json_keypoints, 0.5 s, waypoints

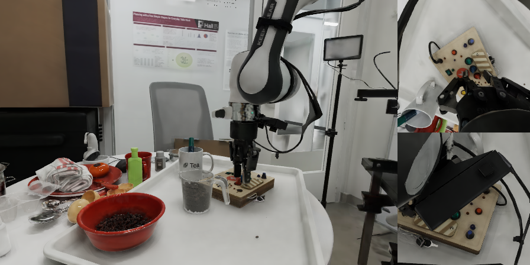R 505 -156 53, -1 0 -100, -65 76 1, 46. Camera 361 491 293, 39 -90 -17, -92 -40 2
{"arm": {"points": [506.5, -156.2, 172.7, 526.4, -181.2, 52.5, 483.7, -131.4, 53.0]}}

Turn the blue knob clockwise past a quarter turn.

{"arm": {"points": [505.6, -153.8, 181.0, 527.4, -179.1, 61.1, 484.1, -129.4, 60.9]}}
